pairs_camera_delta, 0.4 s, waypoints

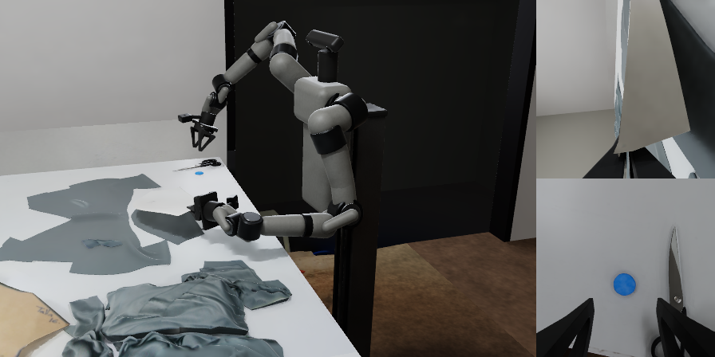R -264 -121 2359, -33 93 14, -50 -30 81, 50. L -229 87 1858, -72 -7 69, 12 97 21, 1. Base. Camera 806, 0 -94 -34

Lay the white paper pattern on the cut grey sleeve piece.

R: position x=+0 y=+0 z=+0 rotation rx=+0.0 ry=+0.0 rz=+0.1 grip=-1 | L: position x=+1 y=+18 z=+7 rotation rx=-0.1 ry=+0.4 rz=+0.0 grip=+23 | base forward=+0 left=+0 turn_left=+0.0
